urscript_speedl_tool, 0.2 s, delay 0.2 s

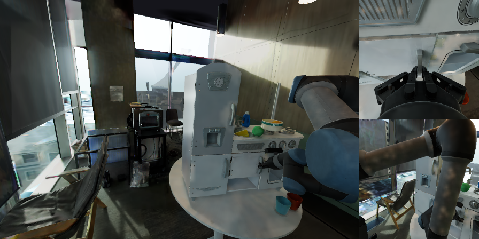R 543 484 781, -6 67 74, 100 1 8, 13. Camera 754, 1 23 97, 100 -3 0

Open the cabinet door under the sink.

speedl(in_tool([-0.086, -0.019, -0.099, -0.31, 0.00, 0.28]), a=5)
rq_move(254)
